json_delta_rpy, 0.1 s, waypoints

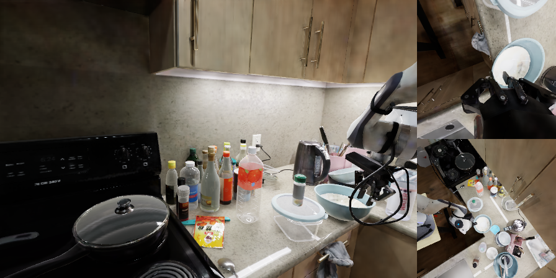R 553 -359 129, 21 -5 -98, 96 -20 21, 34. Camera 172 475 490, 89 -42 -20, -42 -91 2

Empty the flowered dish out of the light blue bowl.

{"arm": {"position": {"x": 5.4, "y": 30.6, "z": -2.0}, "rotation": {"roll": -0.4, "pitch": -2.2, "yaw": -20.1}, "grip": 0.44}}
